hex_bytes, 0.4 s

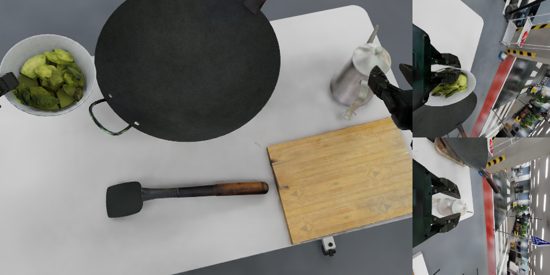R 371 768 425, -6 50 87, 100 0 7, 47. L -373 725 373, 6 71 70, 88 -37 30, 7. Camera 998, 0 94 34, 100 0 0

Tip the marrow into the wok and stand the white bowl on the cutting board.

8008008008008008007E5763AD67C18457BD92AFFF
